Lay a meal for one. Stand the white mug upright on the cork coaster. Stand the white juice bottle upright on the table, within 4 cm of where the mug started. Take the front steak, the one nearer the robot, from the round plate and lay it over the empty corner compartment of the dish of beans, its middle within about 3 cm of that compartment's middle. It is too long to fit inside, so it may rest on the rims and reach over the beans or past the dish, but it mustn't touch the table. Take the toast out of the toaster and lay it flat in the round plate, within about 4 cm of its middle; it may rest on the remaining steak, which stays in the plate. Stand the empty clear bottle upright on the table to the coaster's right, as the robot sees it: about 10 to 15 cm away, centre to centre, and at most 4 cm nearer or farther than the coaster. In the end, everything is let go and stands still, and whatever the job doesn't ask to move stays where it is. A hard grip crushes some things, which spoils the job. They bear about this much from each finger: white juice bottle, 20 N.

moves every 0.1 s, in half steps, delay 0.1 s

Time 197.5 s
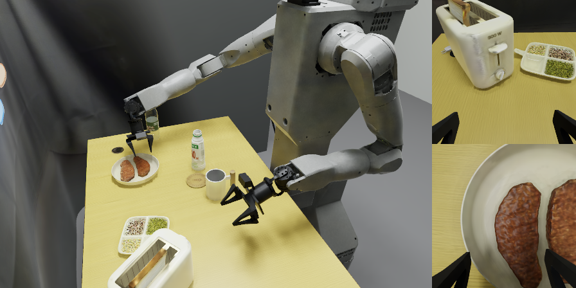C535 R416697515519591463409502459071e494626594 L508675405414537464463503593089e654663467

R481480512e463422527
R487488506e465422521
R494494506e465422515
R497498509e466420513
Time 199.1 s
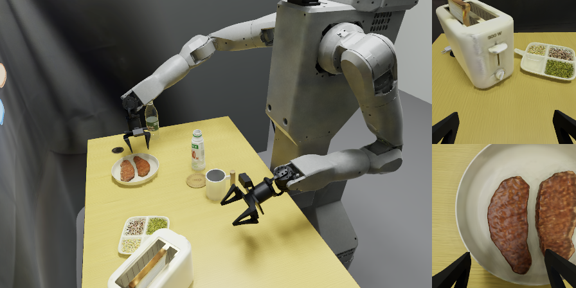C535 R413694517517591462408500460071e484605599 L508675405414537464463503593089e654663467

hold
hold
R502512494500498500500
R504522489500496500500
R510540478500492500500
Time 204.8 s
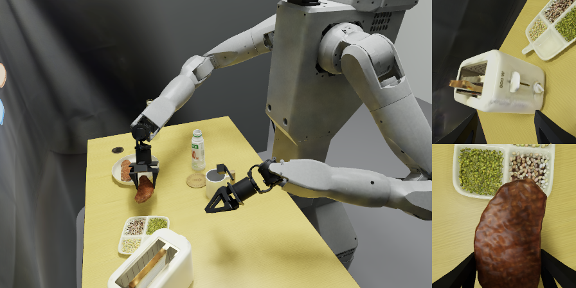C535 R434690447503588454400499491059e482621566 L493662396415547476525577559054e646649397

R542514400497514497500 L427444391396570424500e356306269
R543518399497514497500 L431446384401566426500e359322302
R533512433496506499500e508512450 L440448376409558427500e367338333
R535514434496506499500e509508450 L446456374415554424500e371354358
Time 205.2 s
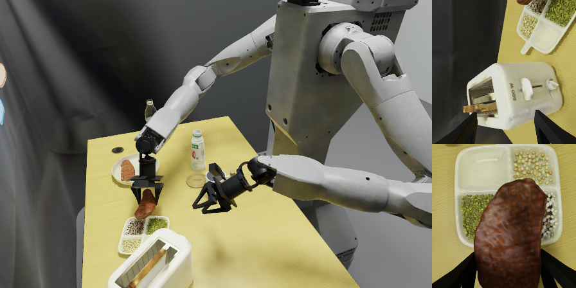C535 R438692431499588452400499501059e485627554 L487660394418554481545582535054e637639380

R512504462 L451458370420550427500e375370380
R508504443499510502500 L452460368425548426500e372386401
R517502453 L454460369428544427500e375402417
R528510440498506499500 L454460369432544424500e369416432
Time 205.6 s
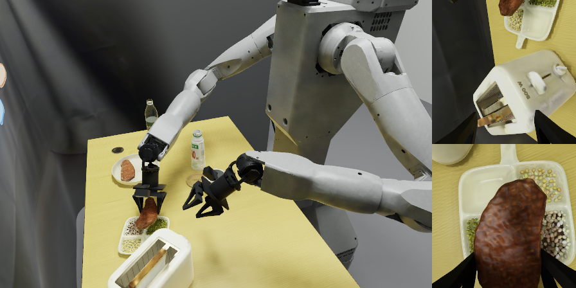C535 R441694421496587451400500508059e487629546 L480658390426565485565575507054e625630370

R527508461 L456460374437540428500e373428446
R526516452498506499500e510502461 L451460376439542427500e364438457
R519508464e499492472 L455458384444538431500e370448466
R504500472 L450458386445540429500e359454477
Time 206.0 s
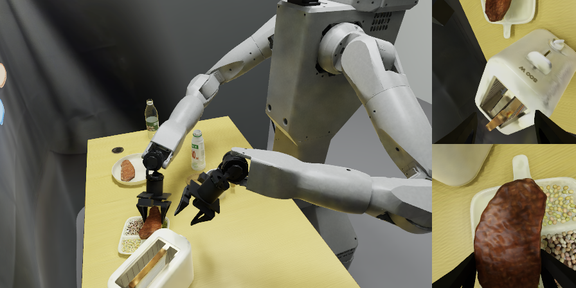C535 R446697414496587450401502511059e490631539 L477658384436575484577563488054e616626365

R501488479 L452458398450536437500e369462485
R502492477497502501500 L442458396449542429500e349464494
R504498484 L438462407451542429500e342466502
R507500488 L433464414451544429500e340466508
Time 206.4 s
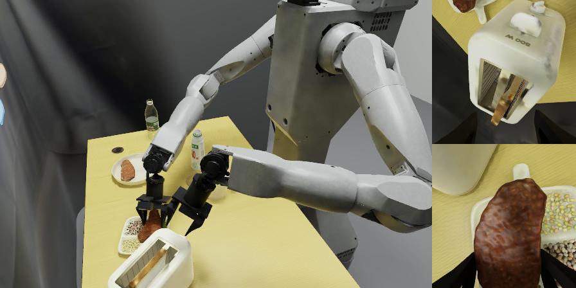C535 R446697410494586450401501513059e490630536 L473657373455587478587537466054e602622363

R508502495e489484496 L440476425458538440500e362468510
R506502496e485480499 L446488438466530452500e386472510
R497494497 L458486453474522467500e416478508
R488486493 L470486472483512481500e447484506
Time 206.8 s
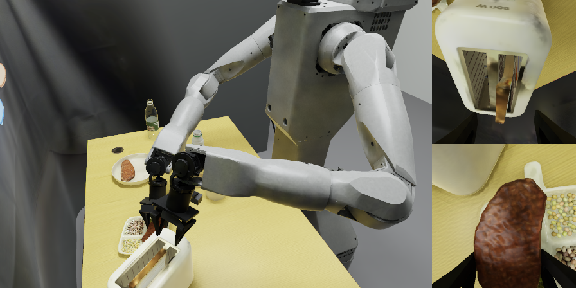C535 R449698409496587450401502512059e489629535 L467657365474592469586507449054e588619363

R497498497 L481484493
R504506499 L495492502
R506506502
hold
